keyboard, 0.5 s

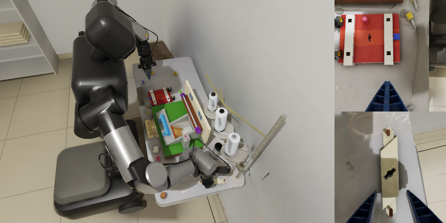R 206 1052 330, 26 96 0, 6 -1 -100, 44. L -128 974 1014, 15 87 -48, -96 1 -28, 0. Camera 1085, 0 80 59, 100 0 0

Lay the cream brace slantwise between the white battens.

R> d2 f7
